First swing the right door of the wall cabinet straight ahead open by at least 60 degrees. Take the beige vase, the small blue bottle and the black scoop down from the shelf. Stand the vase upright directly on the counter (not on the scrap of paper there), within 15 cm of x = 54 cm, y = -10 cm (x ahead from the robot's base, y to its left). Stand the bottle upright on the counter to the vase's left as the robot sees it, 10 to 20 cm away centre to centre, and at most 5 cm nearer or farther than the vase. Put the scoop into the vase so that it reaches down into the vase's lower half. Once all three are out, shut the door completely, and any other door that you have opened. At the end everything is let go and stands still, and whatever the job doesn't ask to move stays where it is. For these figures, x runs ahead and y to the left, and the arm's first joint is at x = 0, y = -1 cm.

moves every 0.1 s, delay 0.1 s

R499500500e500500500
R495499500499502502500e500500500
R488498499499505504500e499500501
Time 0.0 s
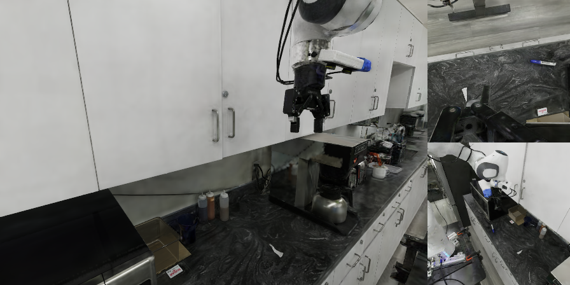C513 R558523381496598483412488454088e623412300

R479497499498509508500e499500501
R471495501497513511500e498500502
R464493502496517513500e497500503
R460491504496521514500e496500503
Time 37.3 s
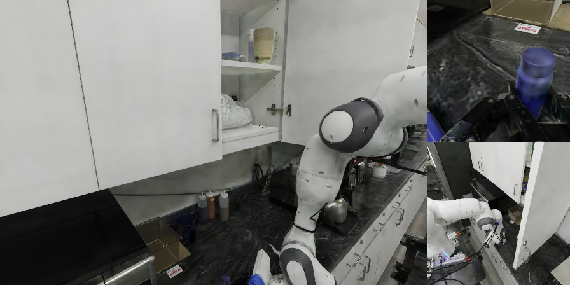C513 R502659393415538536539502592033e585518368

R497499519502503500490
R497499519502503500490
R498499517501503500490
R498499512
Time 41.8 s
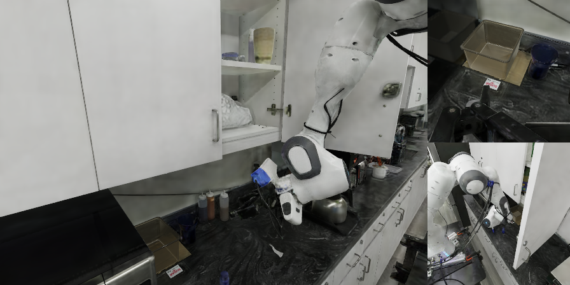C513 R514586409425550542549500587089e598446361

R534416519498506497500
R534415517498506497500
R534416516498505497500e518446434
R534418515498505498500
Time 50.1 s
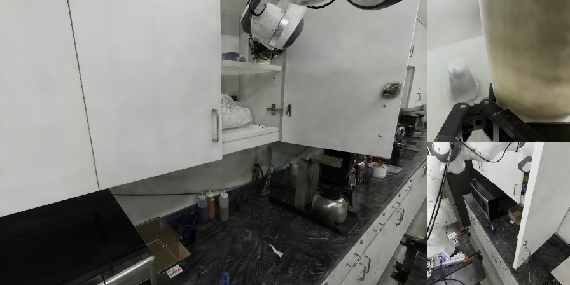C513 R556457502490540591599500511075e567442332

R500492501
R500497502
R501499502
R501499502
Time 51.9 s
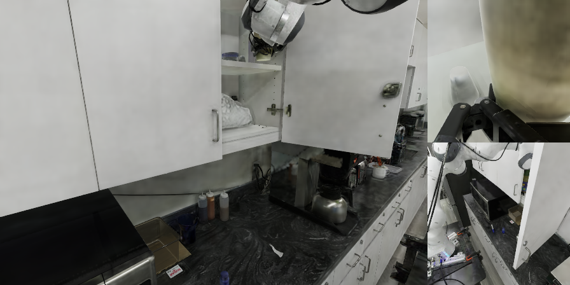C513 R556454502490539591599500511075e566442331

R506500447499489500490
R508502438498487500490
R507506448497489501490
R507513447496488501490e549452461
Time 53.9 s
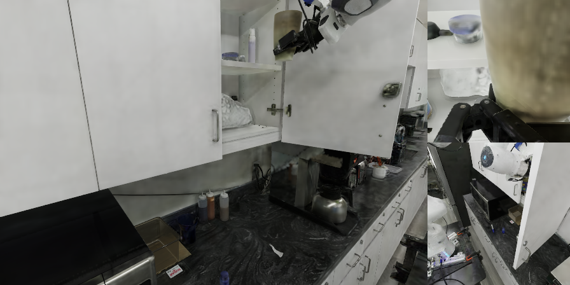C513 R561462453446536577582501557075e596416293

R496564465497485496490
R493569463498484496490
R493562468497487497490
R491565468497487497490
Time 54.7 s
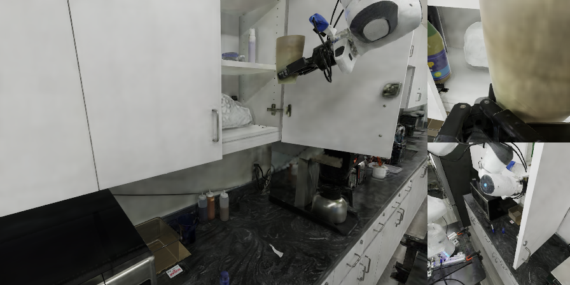C513 R561483443433537564569498573075e599415294

R485567471497488499490
R482572469497487499490
R483563472497490499490
R485553475496492499490
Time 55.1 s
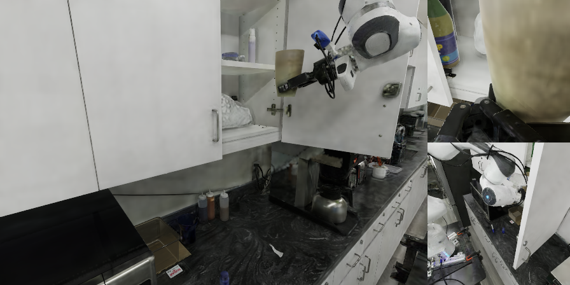C513 R560494440428537559563498578075e602414299

R482554474496492499490
R479560472497491499490
R475570469497490499490
R480563471496491499490
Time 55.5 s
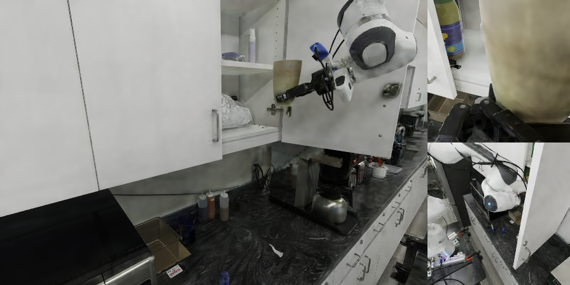C513 R557502439426536556560498580075e606413305

R484554474496493498490
R483555474496493498490
R479561472497492498490
R474569469496491498490
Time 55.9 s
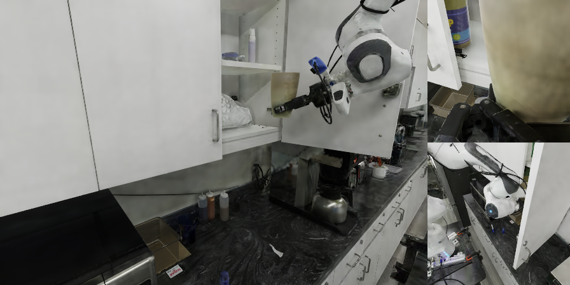C513 R555511437424536554557498582075e611413313

R476561471496491498490
R479551474496492498490
R477551474496492499490
R474557471497491498490
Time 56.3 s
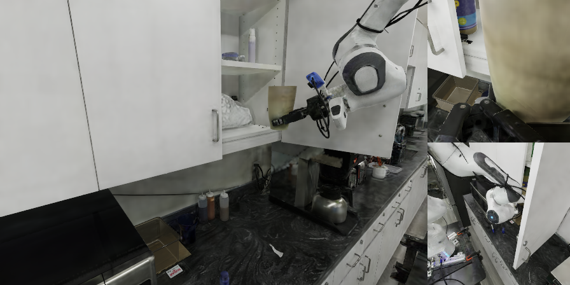C513 R553521436422537551554498584075e618415322

R470566467497490498490e521520552
R471559467496491498490e516518544
R473551469496492498490
R473553468496491498490
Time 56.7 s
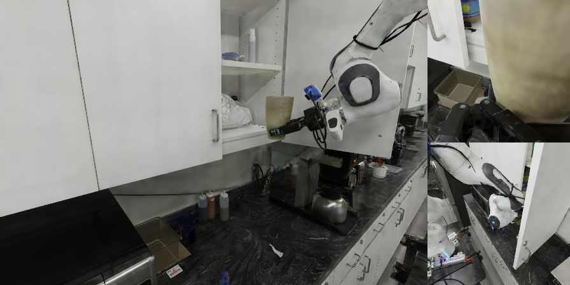C513 R550530435420536548551498586075e623418331

R471559465497490497490
R467568462496489497490
R469560462496490497490
R472551464496491498490
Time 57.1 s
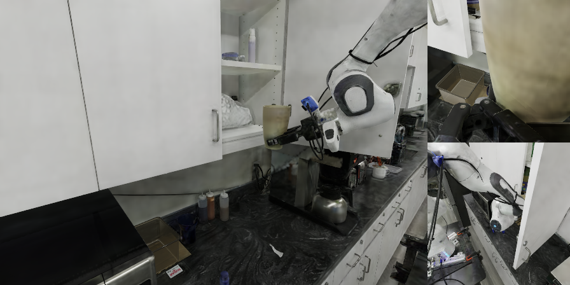C513 R548539434419536546549498587075e627422339

R472553464496491498490
R470559462497490497490
R471553461497491497490
R468559458496490497490e495529536
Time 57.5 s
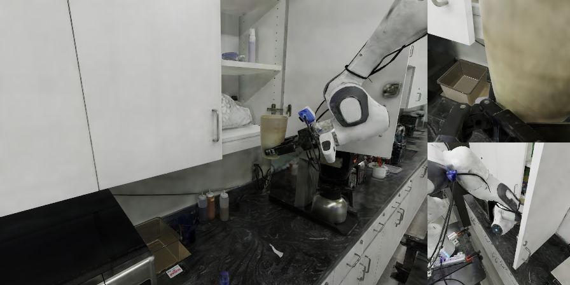C513 R546547434418536544547498588075e630428347

R470551459496491498490
R469556458496490498490
R468561457497490498490
R471553457497491498490
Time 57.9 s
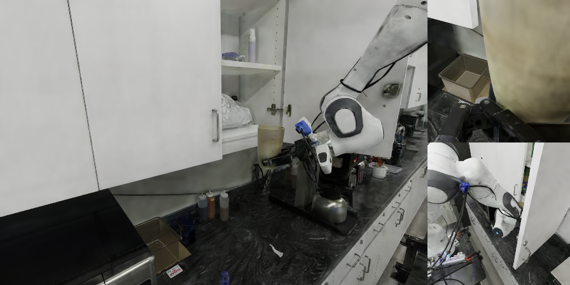C513 R544556433417537542545498589075e631434355

R469558456497491498490
R471549457497491498490
R470554456497491498490
R469560455497491499490
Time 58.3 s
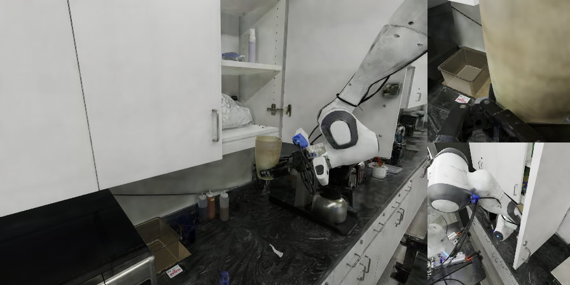C513 R542566432417537541544498590075e631441361

R470552455497491499490
R469556454496492499490e483536526
R470546455497492500490e483528520
R470552455497492499490
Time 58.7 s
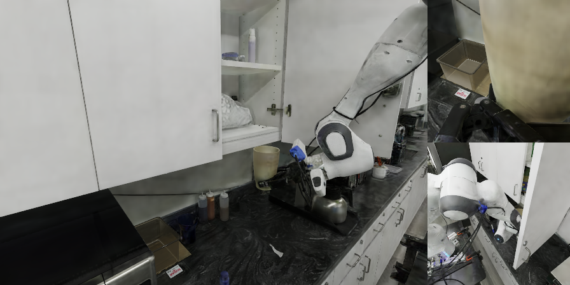C513 R541576432417538541544498590075e631449367

R470557454497492499490
R471549454497492499490
R471554453497493500490
R472546453497493500490
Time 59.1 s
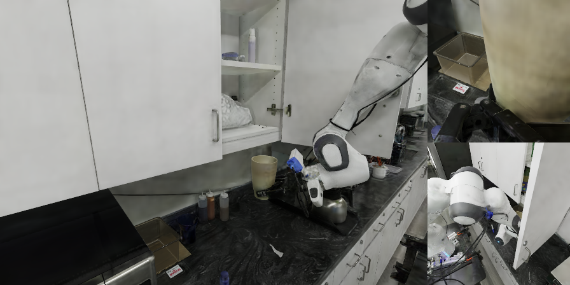C513 R539586433417538541544498590075e629456372

R472552453497494500490
R472558453497494500490
R472549453497493500490
R471554452497494500490
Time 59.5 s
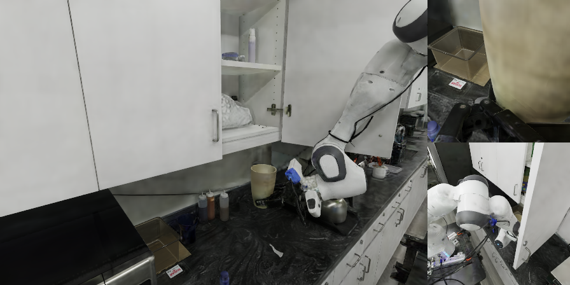C513 R539595433418538543545498589075e629464375

R471545452497493499490
R472551452497494499490e476536510
R471556452497494499490
R472548451497494499490
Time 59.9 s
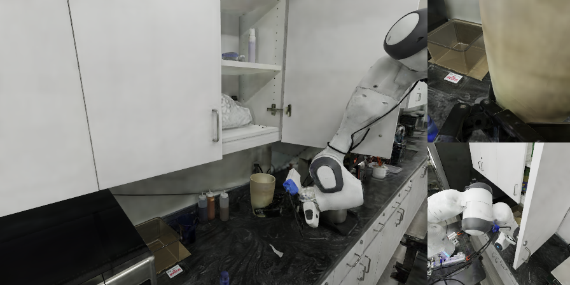C513 R539605434419538545547498588075e627472378

R471554450497494500490
R472543449497493500490
R473536449497493500490
R473543450497494499490
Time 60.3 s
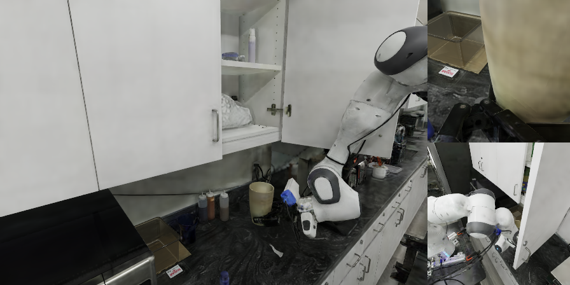C513 R538614435420538546549498587075e625480380

R473551450496495499490
R472547449496494499490
R472539447496493500490
R471544447497493500490
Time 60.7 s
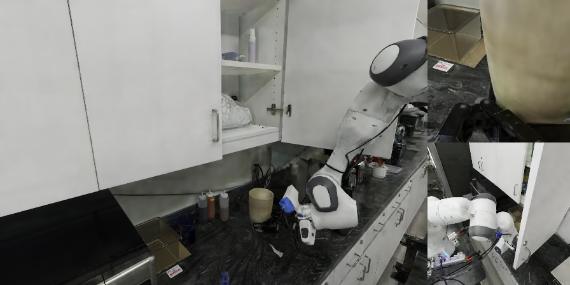C513 R538621435421538548551498586075e624487381

R472539448497493499490
R472549448497493499490
R472542446497493499490
R472550446497493499490
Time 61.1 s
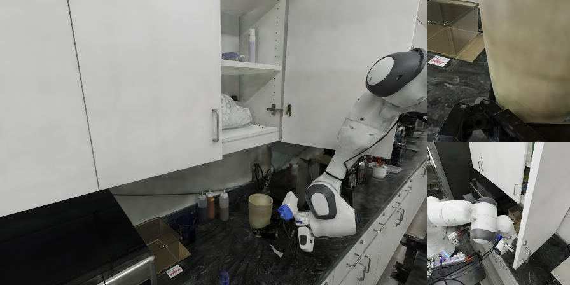C513 R538627436422538550553498585075e622493381

R472542446496493500490e473528497
R472550446496493500490e469535495
R472542446496493499490
R472535445495492499490
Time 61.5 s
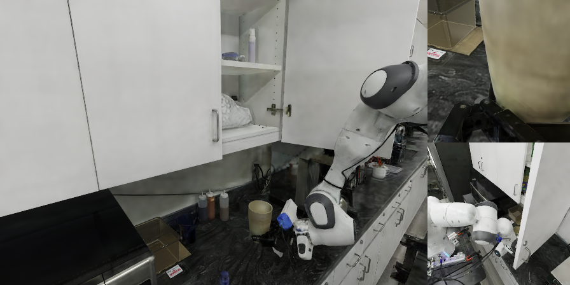C513 R538635436422537551554496584075e620500381

R472529445495492500490
R474537446494492500490
R475546445494493500490
R475544444494493500490e470528492
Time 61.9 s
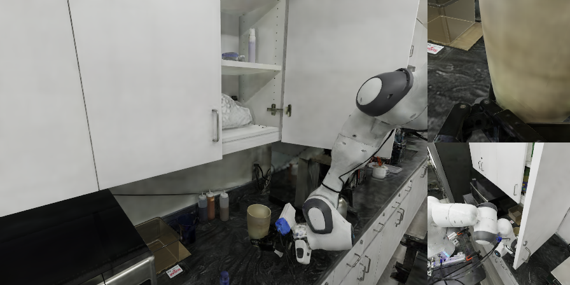C513 R537639437423537552554495584075e617504380

R474538442494492501490e470522492
R474539442494492500490
R474540443493492500490
R475541445493492500490
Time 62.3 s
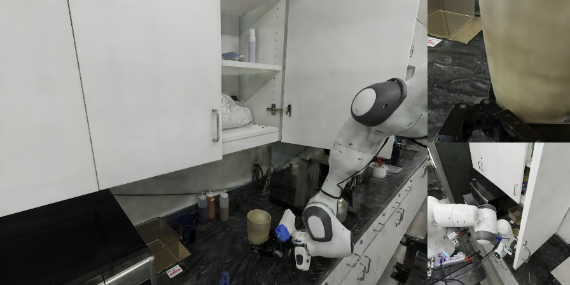C513 R537645437423537552554495584075e614509379

R477541445493493500490
R478540444494492500490e472524489
R478538443494492500490e471521489
R478536442493492500490
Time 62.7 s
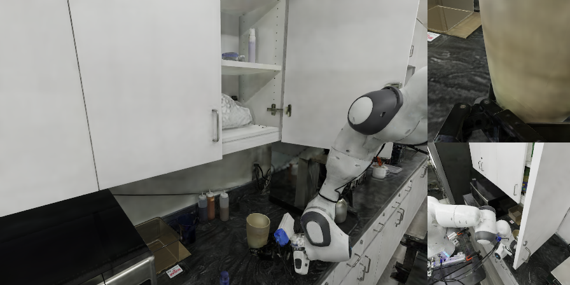C513 R537649437423536552554495584075e611513378

R477535442493492500490
R478535443493493500490
R481535444493493499490
R482532444493493499490e477515490
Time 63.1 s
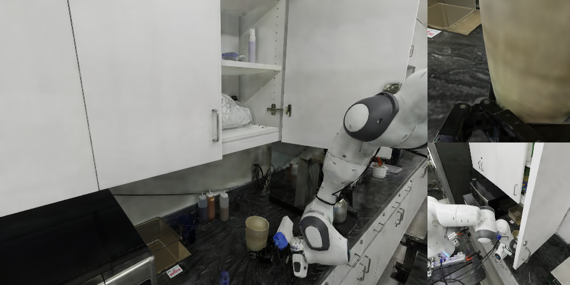C513 R535652437422536551553495584075e608516377

R482530443493493499490e478512491
R481527443493493499490
R481526442493492499490
R482525443493493499490
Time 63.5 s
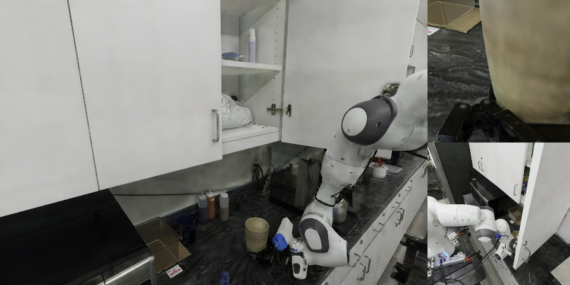C513 R535654437422536551554495584075e606517376

R484526443493493499490
R486522448494494499490
R491514462496495500490
R497505482498497500490
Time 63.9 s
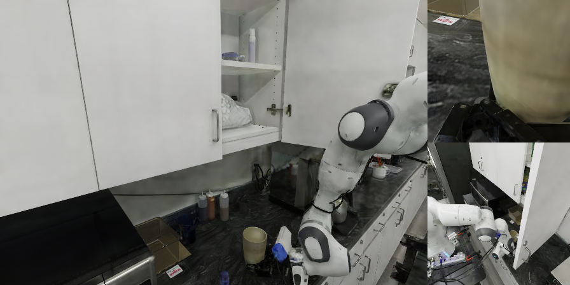C513 R531660425420539546550499587075e603519375

R503499497
R505499500
R505499500
R505499500
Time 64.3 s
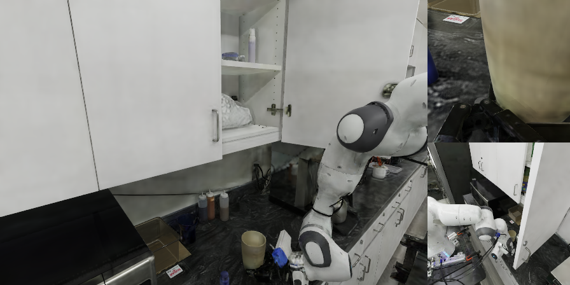C513 R530660423419538545549500587075e602520374

R504499500
R502499499
hold
hold
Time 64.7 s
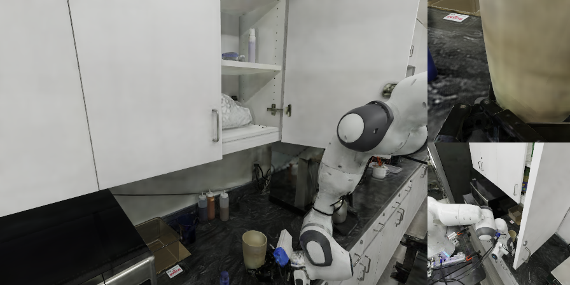C513 R531660423419539544548500588075e602520374

hold
hold
hold
R498499500
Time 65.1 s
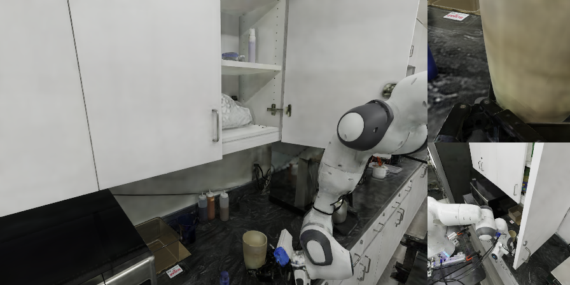C513 R531660423419540544548500588075e602519374

hold
hold
hold
hold
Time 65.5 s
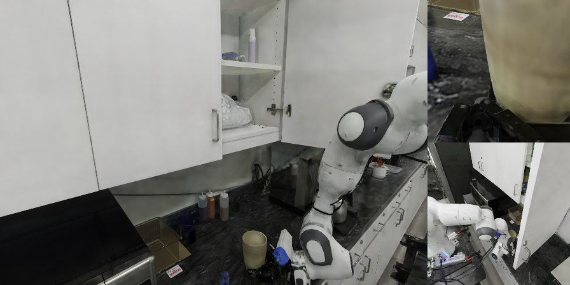C513 R531660422419540544548501588075e602519375

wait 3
R500501502
R500504502
R500504502
R500504502
R500504502501500500514
R500504502501500500513
R500504502501501500513
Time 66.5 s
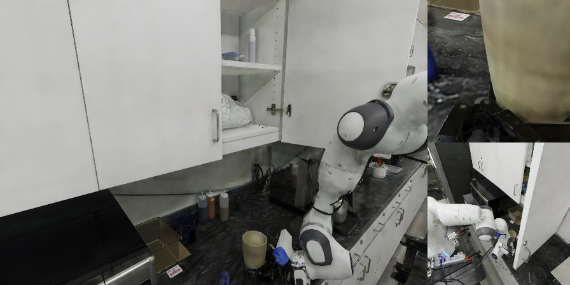C513 R531660422419540544548501588079e602519375

R500504501501501500506
R500505499
R500505499
R500504499
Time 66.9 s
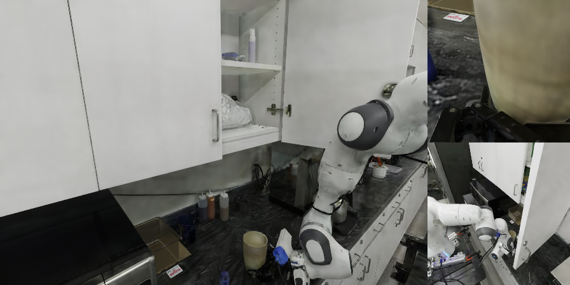C513 R531660423419540544548500588088e602519374

R500503500
hold
hold
hold
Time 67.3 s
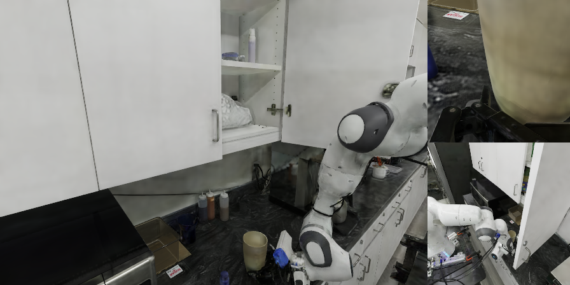C513 R531661423419540544548500588088e602520374

R510495496
R520491490499500498500
R528476485498500497500e504460513
R533460482497500496500e505440517
